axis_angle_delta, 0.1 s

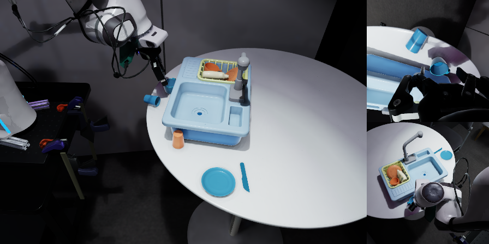R 529 154 67, 33 4 -94, -16 99 -1, 84. Camera 589 -720 686, 1 72 -70, 100 -2 0

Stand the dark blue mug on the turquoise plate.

position: 1.6 0.7 -2.2; rotation: 0.69 -0.53 0.49 1.1; gripper: 8.4
